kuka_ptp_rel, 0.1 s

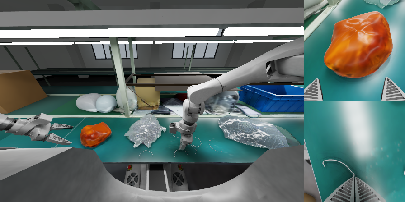R joints 26 -43 -132 -127 91 -59 -5, 94 -170 20, 0 -1 -100, 97 -24 0, 0. L joints 120 79 -31 -61 -27 -14 -76, 146 582 98, 41 -41 -82, -85 -50 -18, 119. Base. Camera -245 25 580, 87 0 -49, 0 -100 -1

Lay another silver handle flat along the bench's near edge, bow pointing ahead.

L: GRIP(118.9)
